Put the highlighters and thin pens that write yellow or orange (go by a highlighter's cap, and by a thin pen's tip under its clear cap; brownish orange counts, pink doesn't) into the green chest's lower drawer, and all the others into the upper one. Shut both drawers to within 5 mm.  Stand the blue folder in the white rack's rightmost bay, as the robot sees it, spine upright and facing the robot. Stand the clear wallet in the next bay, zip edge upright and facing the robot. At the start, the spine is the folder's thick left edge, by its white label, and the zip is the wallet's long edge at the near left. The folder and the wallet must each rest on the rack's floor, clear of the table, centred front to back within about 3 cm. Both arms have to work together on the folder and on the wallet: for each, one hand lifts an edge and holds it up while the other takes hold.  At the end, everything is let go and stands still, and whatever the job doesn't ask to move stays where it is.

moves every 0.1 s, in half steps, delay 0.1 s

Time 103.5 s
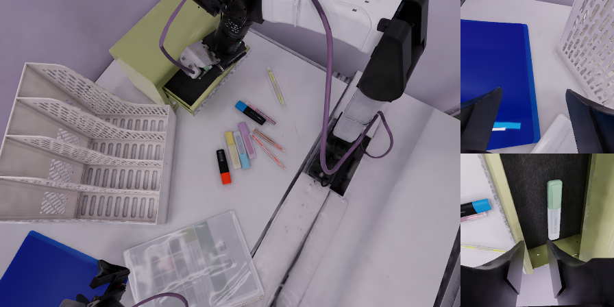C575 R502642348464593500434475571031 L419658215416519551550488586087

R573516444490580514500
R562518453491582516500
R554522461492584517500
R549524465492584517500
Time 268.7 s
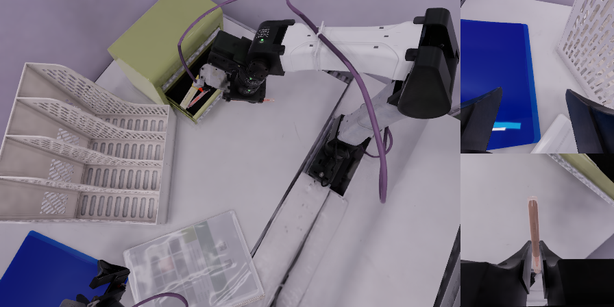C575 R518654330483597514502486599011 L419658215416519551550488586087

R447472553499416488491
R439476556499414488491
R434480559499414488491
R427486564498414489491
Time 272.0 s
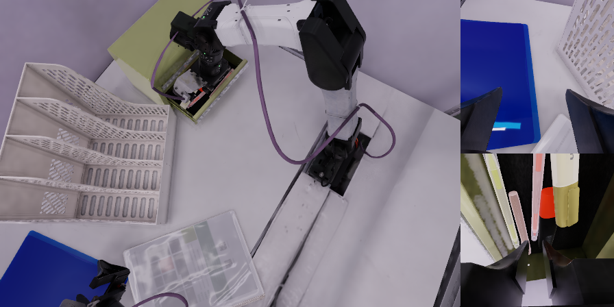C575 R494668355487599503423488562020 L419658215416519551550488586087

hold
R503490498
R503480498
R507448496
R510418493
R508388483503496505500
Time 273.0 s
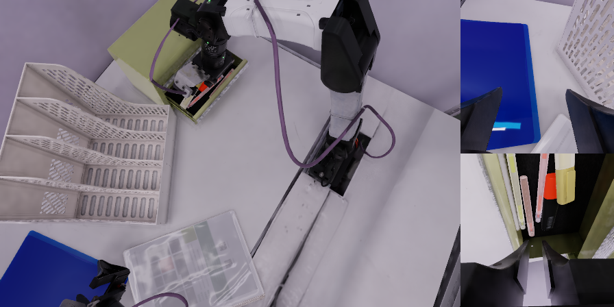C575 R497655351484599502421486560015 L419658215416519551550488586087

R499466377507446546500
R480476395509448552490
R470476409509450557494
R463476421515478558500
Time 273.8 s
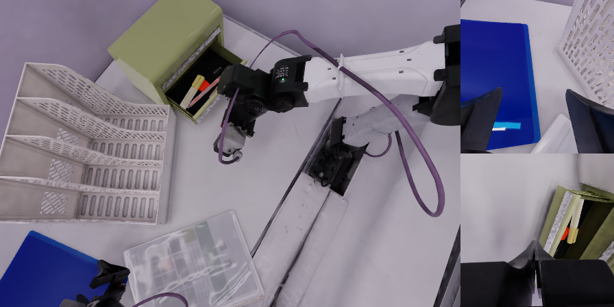C575 R502656318449586501418451529000 L419658215416519551550488586087

R464464471518562570500
R467460476517564571500
R469456480516566574500
R472454487515568576500
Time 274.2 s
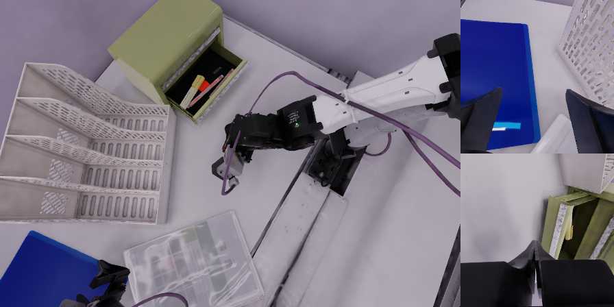C575 R501659308434572519436432535000 L419658215416519551550488586087

R477460494514568578500
R486468505513568576500
R492466513512566579500
R496466522512554571500
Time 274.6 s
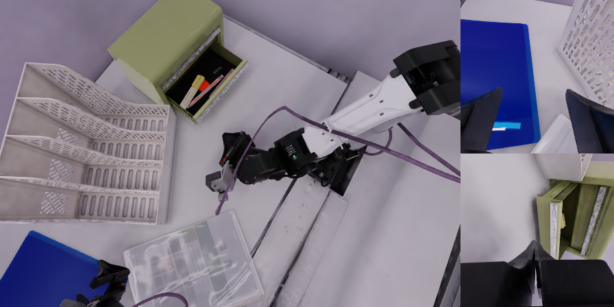C575 R499660304425551542463415538000 L419658215416519551550488586087

R500468529512542564500
R504474545510512544500
R504478555511486524500
R504486577512468507500
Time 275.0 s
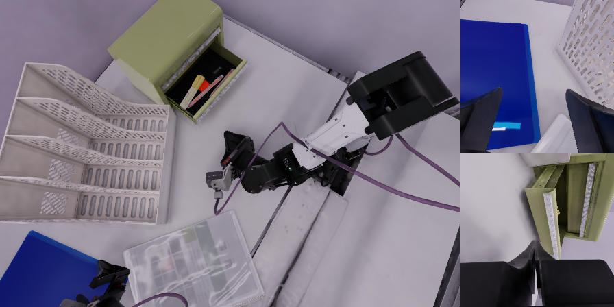C575 R501664309423535554482407533000 L419658215416519551550488586087

R496488590513456498500
R483482574510450500500
R475478556511448502500
R465470524510452508500
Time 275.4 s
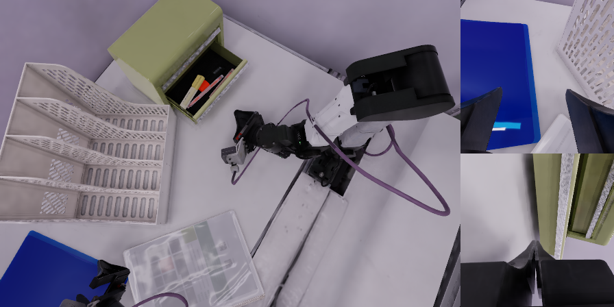C575 R507670327423541548468409527000 L419658215416519551550488586087

R462466504511458512500
R465466495509466513500
R472472497506476513500
R481476503505484511500
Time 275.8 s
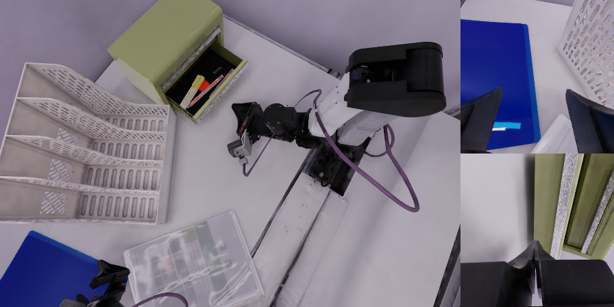C575 R505669331416542535463409519000 L419658215416519551550488586087

R486478507504488509500
R487480509506490508500
R488480511504492507500
R490482509504492507500
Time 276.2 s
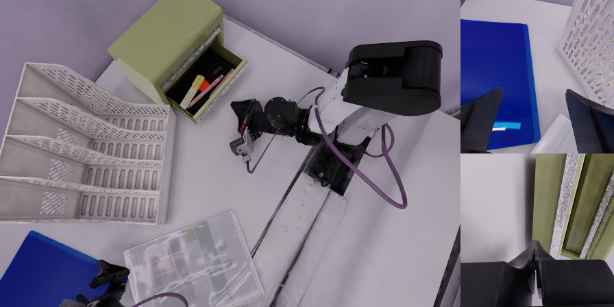C575 R505670332415542531461409516000 L419658215416519551550488586087

R491482511504492507500
R490484514504492507500
R490486514504492507500
R488484508504494507500
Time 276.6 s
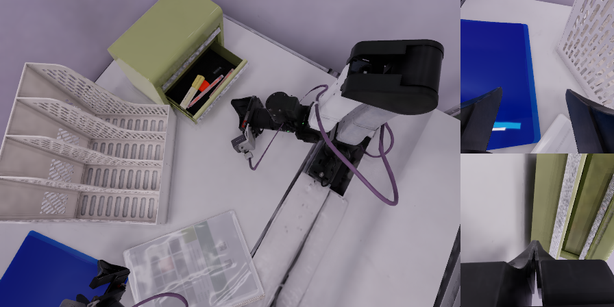C575 R505670334414543528460410514000 L419658215416519551550488586087

R487480502503496508500
R484474498504496509500
R487474502502498511500
R488474503504500509500
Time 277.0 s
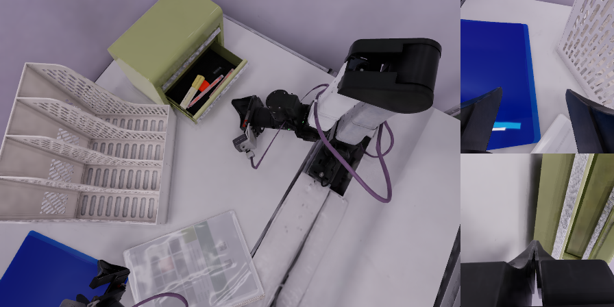C575 R505671335414544526458410513000 L419658215416519551550488586087

R488474503502500511500
R488474503504502509500
R488474503502502511500
R487474506502502511500
R488474508504502509500
R488474508504502509500
R488474503504502509500
R487474506502502511500
R487474506502502511500
R488474508502502511500
R486474505504502509500
R489474505504502509500
R489474505502502511500
R488474508502502511500
R487474506502502511500
R489474505504502509500
R487474506504502509500
R487474506504502509500
R487474506502502511500
R487474506502502511500
R477474513502502511500
R466474518504502509500
R446474534503502508500
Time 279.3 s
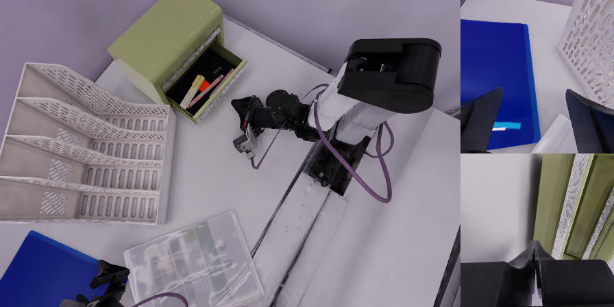C575 R505671334414544526458410513000 L419658215416519551550488586087

R425472550502502506500
R413472561501502504500
R415476560501500502500
R419486555499498498500
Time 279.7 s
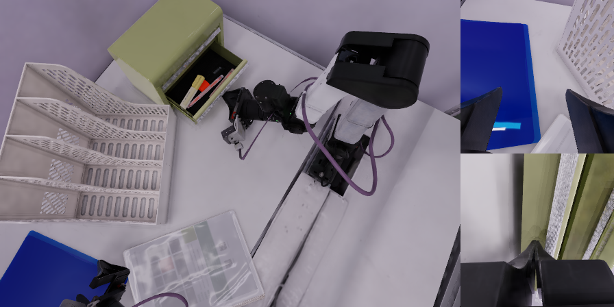C575 R497670341414544527458410514000 L419658215416519551550488586087

R417480559500498500500
R413478561500498500500
R415478560502498499500
R425480553502500499500
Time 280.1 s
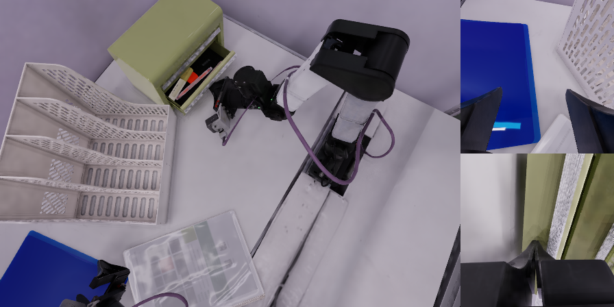C575 R486671349416548526455412515000 L419658215416519551550488586087

R434480545
R444482535501500502500
R452480532
R460476527502500503500
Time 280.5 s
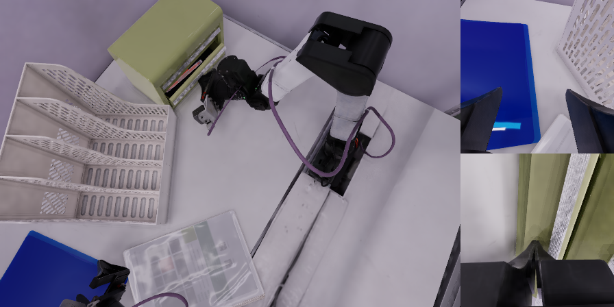C575 R478672355418551525452414516000 L419658215416519551550488586087

R465474524
R472472519504500507500
R475472517503500508500
R477470516504500509500
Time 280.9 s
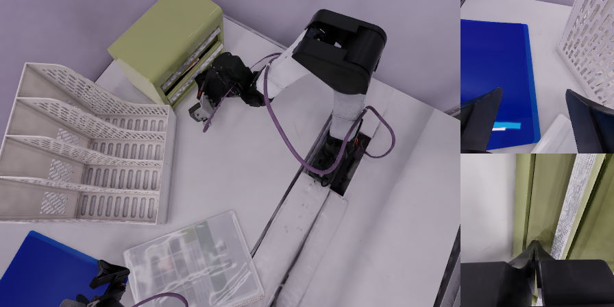C575 R477672356419553524450415516000 L419658215416519551550488586087

R476470514504500509500
R476468514504500509500
R476468514504502509500
R476468514504502509500
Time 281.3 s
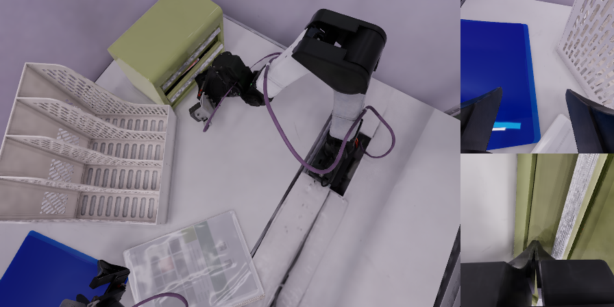C575 R477673357419553524449415517000 L419658215416519551550488586087

R476468514505502511500
R476468514505502511500
R476466514505502511500
R476466514505502511500
R476466514505502511500
R476466514505502511500
R476466514505502511500
R477468513505502511500
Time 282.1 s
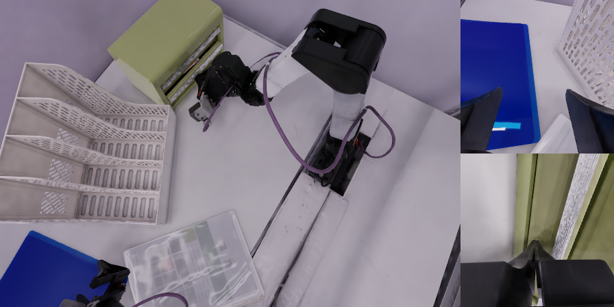C575 R476672357419553524449415517000 L419658215416519551550488586087

R481470511504502509500
R488478508504502507500
R492484506503502505500
R494486506
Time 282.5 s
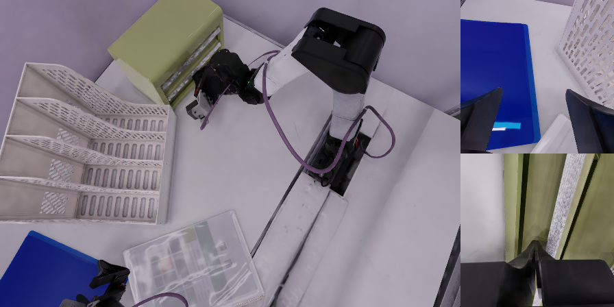C575 R474670358418551524451414516000 L419658215416519551550488586087

R494486506
R494486506
R493486504
R494486506
R494486506
R494486506
R491486508
R489486512
R489486512
R490486509
R490486507
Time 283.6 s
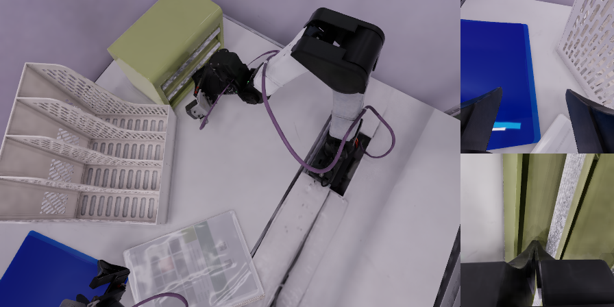C575 R474670358418551524451414516000 L419658215416519551550488586087

R490486507
R491486508
R491486508
R491486508
R491486508
R490486507
R490486507
R498486501 L501500497499500498500
R508486494 L501502497498500497500
R529486475 L503506493494498492500
R551486458 L505506489491498487500
R562476424503494508514 L503508483488496482500
R556462397502488511506 L503510479482494476500
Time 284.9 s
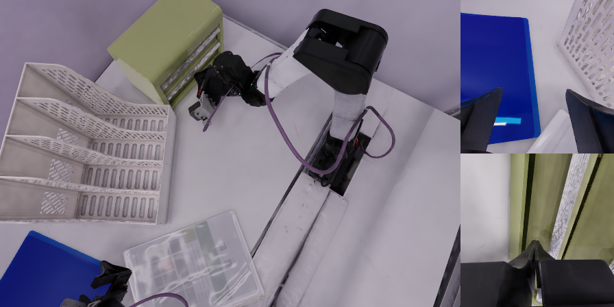C575 R478671356418551525451414515001 L420659215417523551549488586087

R537448373503480515507 L503518472478492471500
R528446363502476518500 L508530468474492465500
R529450360501474516505 L510538462471490461500
R531456361502474513500 L514542459470490460500
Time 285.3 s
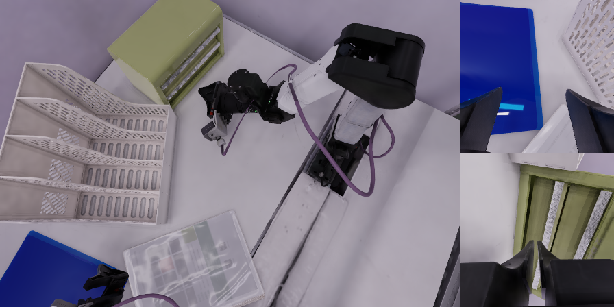C575 R482663337412545516456411507006 L420658212419535547546489588087

R534460364502476513506 L519540456470490460500
R535462366501478512505 L520534455470490462500
R537468369500478510507 L525530454471490464500
R539472375501480509500 L526524453471490464500
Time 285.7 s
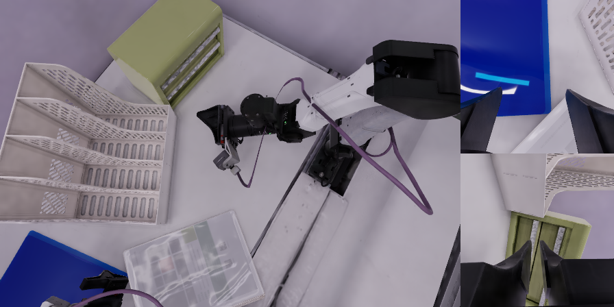C575 R483654314407536500464407497013 L422662208425554538541491591087

R541478378502480506506 L533522449471490464500
R543488382502482503500 L536518447471490464500
R545494385503482501506 L542516445474492462484
R548500388503482501500 L548514443476494461484
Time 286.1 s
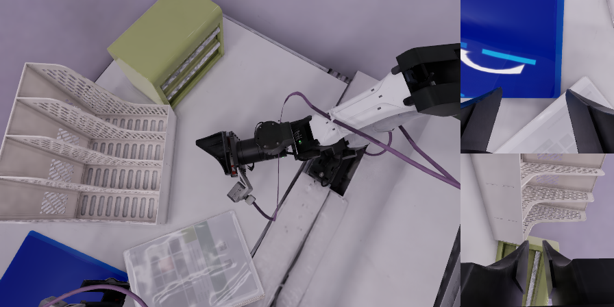C575 R485644291405526485475404491020 L425665203434569529536496593085

R552512398504482502506 L557512442479494459471
R553518404505484504500 L565510442482496459482
R560532411505478497500 L575508442484498458471
R564546416507472486500 L581504441484498458482
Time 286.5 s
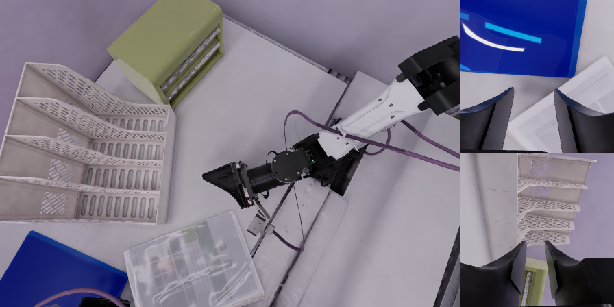C575 R491642270407523470480403486026 L431667195446582519531498595052

R574566424510466476500 L585500443485500457471
R583584427513462469500 L588500445487500456482
R595602426514458467500 L585500447488502457476
R602618426514454464500 L584500453489502459487
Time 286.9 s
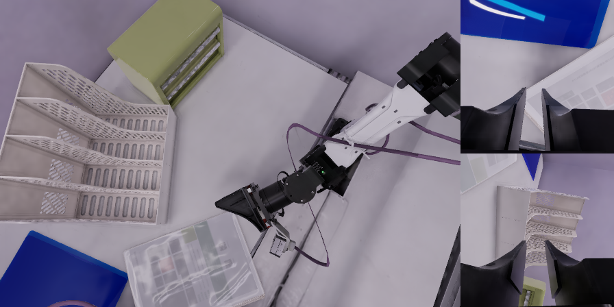C575 R499647255415529456478405479026 L440667187460591512528499596019

R604624429514454464500 L571500462491504465483
R604628432516454463500 L559500472493504471492
R590612447512462468500 L541502482495504479500
R574590460508468473500 L531504489497504485500
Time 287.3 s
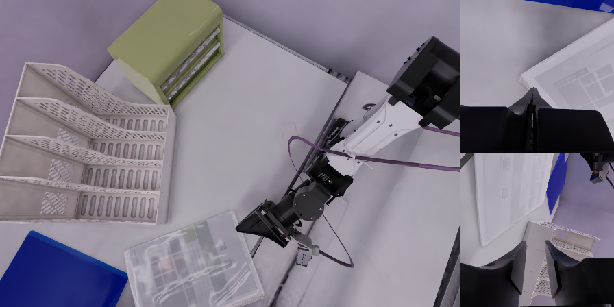C575 R511661243433544440471411466026 L448668181474596508527500596000

R549562479502480482500 L522504493499502488500
R535544491499488488500 L521504495499502491500
R526532499500494493500 L521506495499502491500
R524528503500496493500 L521510495499502491500
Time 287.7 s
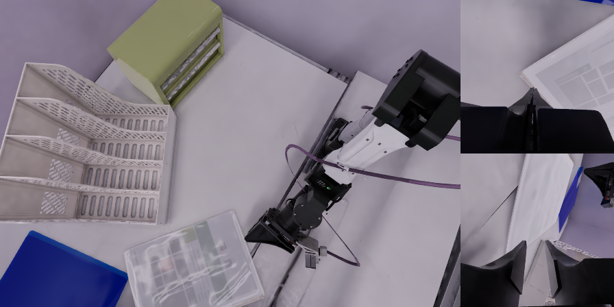C575 R516669238443550435468414461026 L449669181475597507528500596000

R522528507501498494500 L521512495499502491500
R520530508501498494500 L521514495499502491500
R520532508503498493500 L521518495499502491500
R519530511503498493500 L521520495499502491500
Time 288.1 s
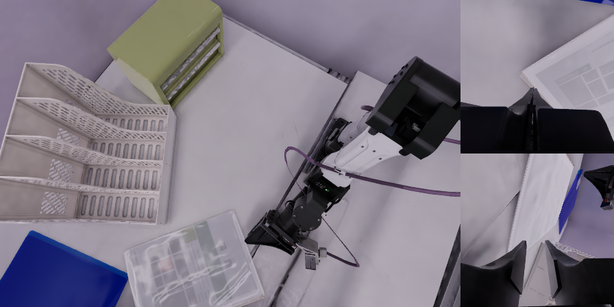C575 R516670236443550435469413461026 L449669181475597507528500596000

R519526511501498494500 L519520497499502491500
R518526509501498494500 L519520497499502491500
R519528511501498494500 L519520497499502491500
R519528511503498493500 L519522497500502490500
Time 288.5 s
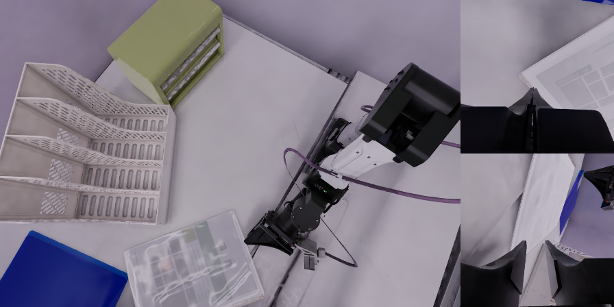C575 R515671236443550435469413461026 L449670181475596507528500596000

R519524511503498493500 L519520497500502490500
R521522513503498493500 L519518497500502490500
R521520513503498493500 L519514497499502491500
R521520513503498493500 L521514495499502491500
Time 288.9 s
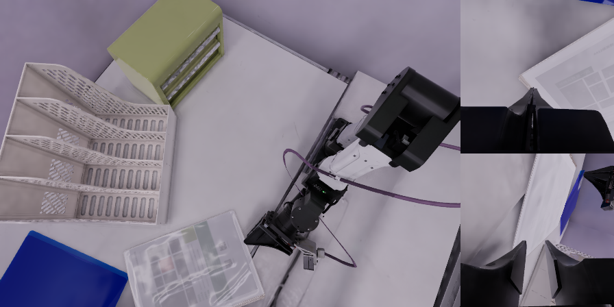C575 R515672236443550435469413461026 L449671181474596507528500596000

R521522513503498493500 L522514497498502489500
R521522513503498493500 L522514497498502489500
R521522513503498493500 L522512497498502489500
R521522513503498493500 L521512495498502489500
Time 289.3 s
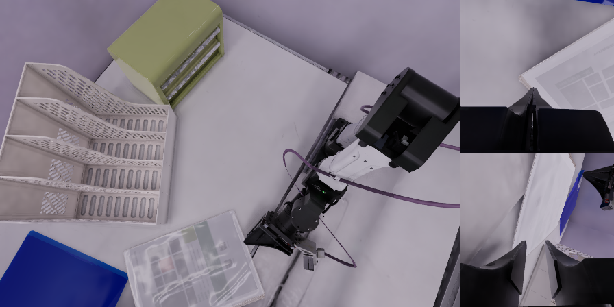C575 R515672236443549434469413462026 L449671181474596507528500596000

R522520514503498493500 L521512495498502489500
R522522514503498493500 L521512495499502491500
R522522514503498493500 L521512495499502491500
R522522514503498493500 L521512495499502491500
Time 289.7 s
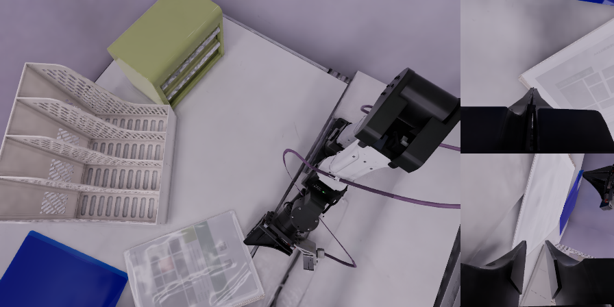C575 R515672236443549434469413462026 L449671181474596507528500596000

R522524514504498492500 L521512495499502491500
R523524516504498492500 L521512495499502491500
R523524516504498492500 L519510497499502491500
R523524516504498492500 L518508498499502491500
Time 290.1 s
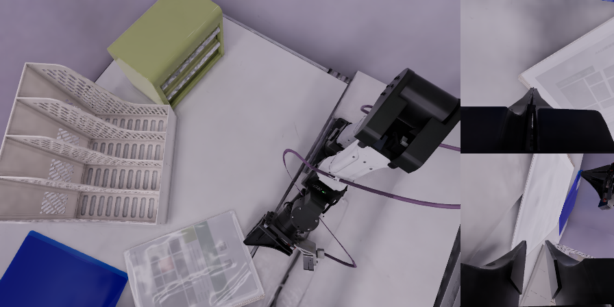C575 R515672235443549434470413462026 L449672180475597507528500596000

R523524516504498492500 L516506499499502491500
R523524516504498492500 L516506499499502491500
R521520513504498492500 L515506497499502491500
R513512505 L515506497500502493500
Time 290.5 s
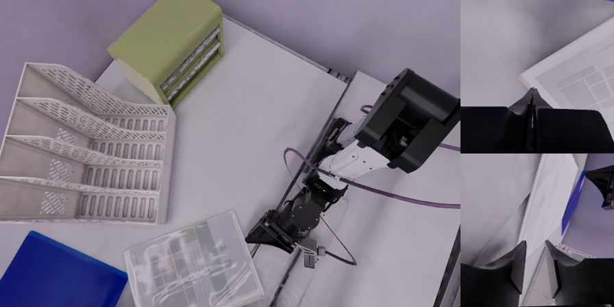C575 R516674237444551435468414461026 L449672180475597507528500596000

R507504500 L515506497500502493500
R506504501 L516506499500502493500
R504504502 L516506499500500493500
R504504502 L516506499500500493500
R504504502 L515506497500500493500
R504502502 L516512499500500493500
R504502502 L516518499500500493500
R504502502 L516520499500500493500
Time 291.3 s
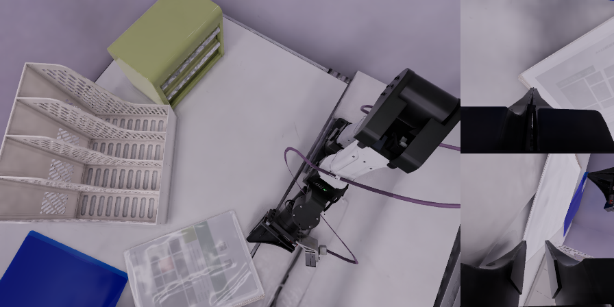C575 R517674237445551434467414461026 L449672180476597507528500596000

R504502502 L513522498500500493500
R504502502 L512524499500500493500
L512520499500500493500
L512520499501500494500
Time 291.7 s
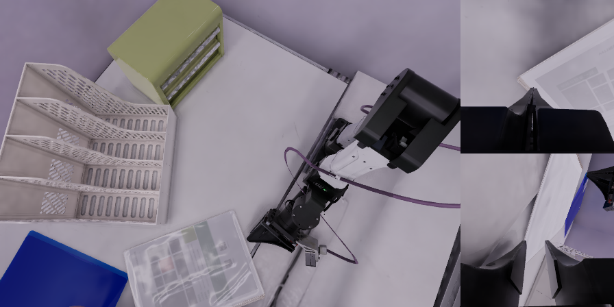C575 R518675237445552435467415460026 L450674180476597507528500596000

L512520499
L512524499
L512526499501500494500
L509528499500500493500
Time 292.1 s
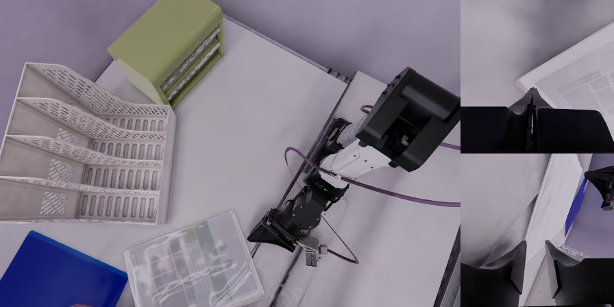C575 R518675237445552435467415460026 L450676180476597507528500596000

L509526499
L509526499
L511526498
L500500500500500500500
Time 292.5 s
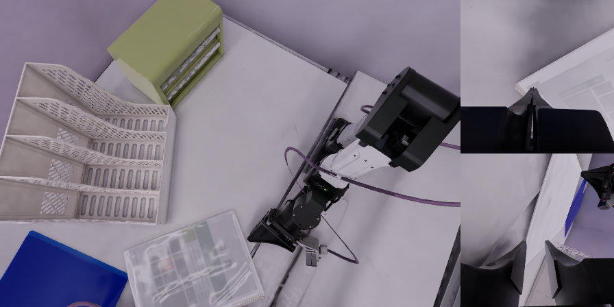C575 R518675237445552435467415460026 L450679180477597507528500596000

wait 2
L502496499
L502494499
L502492499
L502494499
R497508499 L502498499
R496516498 L502502499
R494524494
R491528494
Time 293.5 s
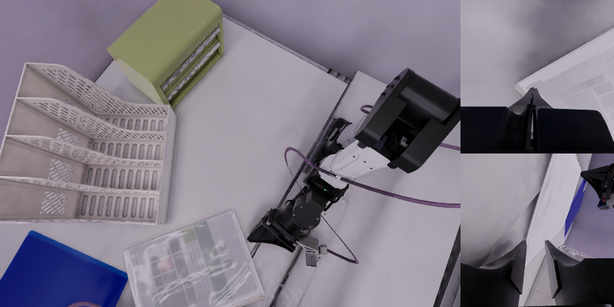C575 R518675237445552435466415460026 L450679180477597507528500596000

R485518488
R478502481495500503500
R474498476
R469496472
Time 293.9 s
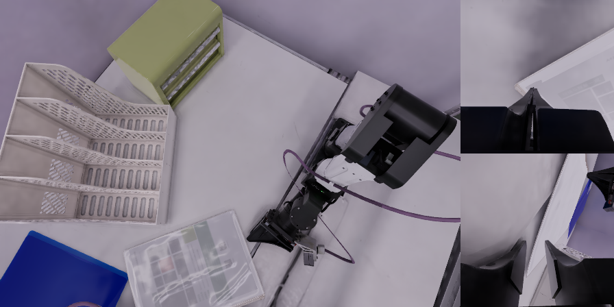C575 R517679237445553435466415459026 L450679180477597507528500596000

R467496469
R465498470
R468496474497500502500
R469496480496500505500
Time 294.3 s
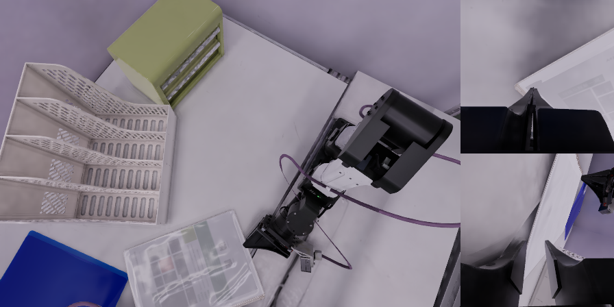C575 R515677233445551434467414461026 L450679180477597507528500596000

R472480480490500509500
R472466480482500517500
R471452479476500521500
R471440479472500526500 L504502499
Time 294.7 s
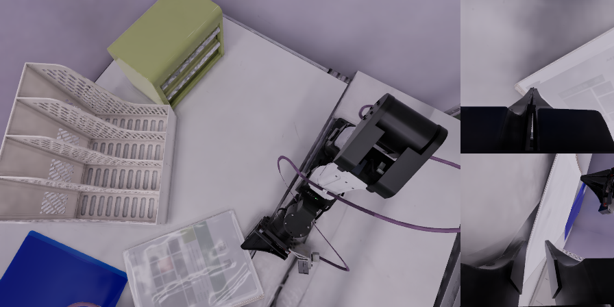C575 R513677232445550433468413462026 L450679180476597507528500596000

R470434481469500528500 L506502501
R469424480467500530500 L506502501
R469422480467500530500 L506502501
R468420478469500528500 L506502501
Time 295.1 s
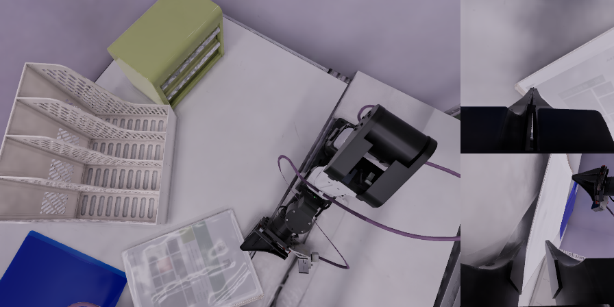C575 R513676232443544430471410467027 L449679180476597507528500596000

R470422477470500527474 L507490500
R471424479474500525474 L507478500
R470422477475500527483 L499450496
R470422477475500527494 L496424491
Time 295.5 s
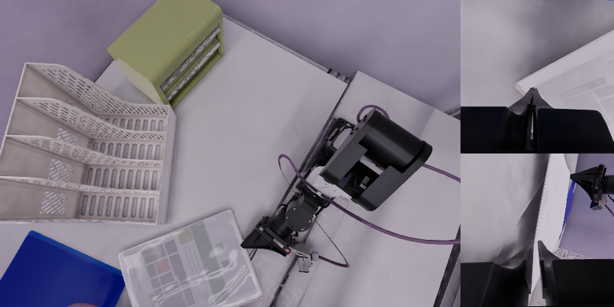C575 R513676232442541430472409469007 L449678180476597507528500596000

R473428477475500524495 L477400484
R474434479479500522495 L468392481
R475438481480500521496 L485424486
R475440481480500521496 L506458494500504493500
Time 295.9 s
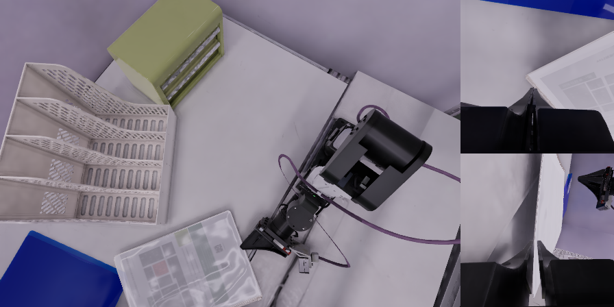C575 R512674231442539429475408471006 L443665178473596507527501596000

R475440481480500521496 L522488500500504490500
R475440481480500521496 L520494501500504490500
R475440481479500519496 L511492502
R475440481479502519496 L508492502
